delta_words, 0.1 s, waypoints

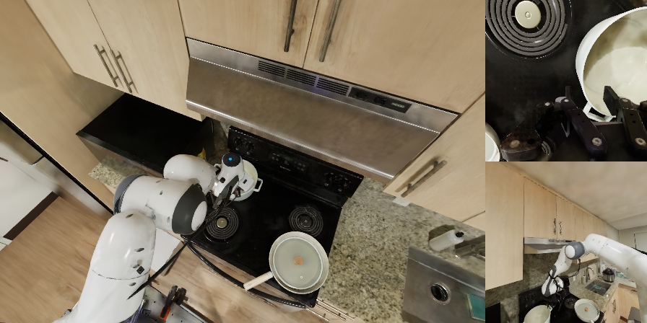R -27 1073 570, 4 99 15, -13 -14 98, 46. Camera 1279, 0 82 57, 100 0 0

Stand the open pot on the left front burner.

R right 6 down 63 away 15 ccw 1 tipright 1 close 5
